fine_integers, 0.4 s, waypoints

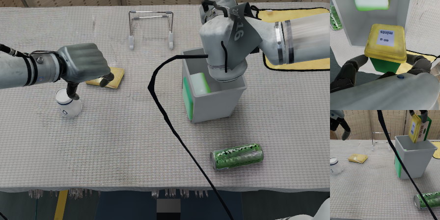R 478 -169 277, -1 -40 -92, 99 13 -7, 60, tips 15 84 137, 9 137 155, -3 82 89, -22 83 86, -36 84 76. L 371 161 246, -9 15 -98, 51 -84 -17, 57, tips -4 83 134, 11 132 148, 17 78 85, 32 81 77, 49 80 70. Camera -1 -1 849, 45 -2 -89, -7 -100 -2
47766,-16859,27684,18647,21532,-4532,6006,1453,8392,13652,905,13684,15509,-292,8172,8943,-2174,8285,8571,-3636,8378,7557,37054,16078,24618,-28608,-8033,688,5677,-407,8257,13390,1067,13172,14798,1687,7825,8542,3172,8123,7672,4928,8032,6977

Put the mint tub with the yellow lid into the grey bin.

48186,-17191,24957,18729,21607,-4665,2740,1454,8385,13657,902,13660,15508,-292,8173,8942,-2175,8284,8577,-3638,8377,7563,37046,16033,24626,-28601,-8067,701,5418,-404,8233,13408,1065,13195,14800,1686,7826,8539,3172,8123,7671,4928,8032,6977
